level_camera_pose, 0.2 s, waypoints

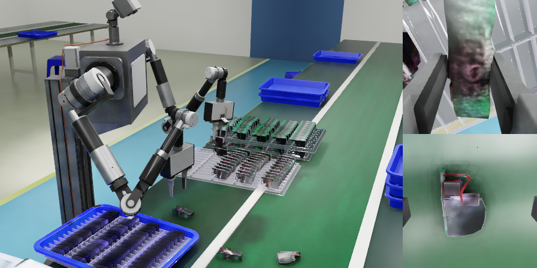R -88 785 1545, -1 100 0, 56 1 83, 70. L 70 740 1994, -9 99 -14, -70 -16 -69, 23. Camera 873, 0 34 94, 100 0 0
R478696636499600500556501583070 L518685748491599486430484431023

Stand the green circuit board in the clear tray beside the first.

L517689756490599493451489414011
